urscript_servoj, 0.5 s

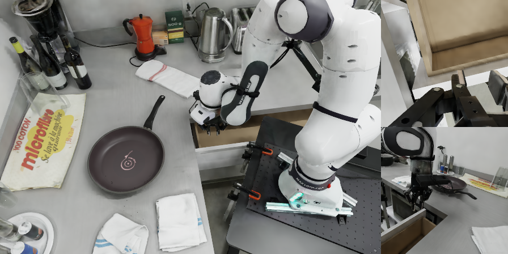R joints -41 24 15 -147 -44 164 -92, 372 -139 33, -9 -5 -99, -95 -30 10, 32. Camera 220 507 976, 22 -55 -81, -93 -38 0
servoj([-0.7111, 0.4155, 0.2566, -2.5713, -0.7648, 2.8589, -1.6030])
rq_move(164)

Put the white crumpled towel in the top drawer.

servoj([-0.7091, 0.1566, 0.5180, -2.5505, -0.2728, 2.5973, -1.4347])
rq_move(26)
